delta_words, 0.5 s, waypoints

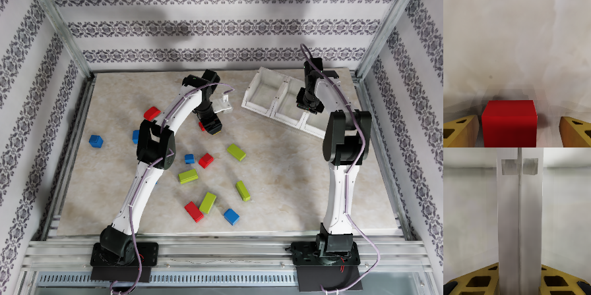R 317 902 680, 15 95 28, 89 0 -46, 16. L -53 946 644, 17 98 7, 46 -2 -89, 61. Camera 960, -1 87 49, 100 1 0

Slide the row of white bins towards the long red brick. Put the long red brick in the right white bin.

R left 1 up 2 near 1 tipaway 1 tipright 1 close 6 L left 2 away 3 ccw 1 close 61
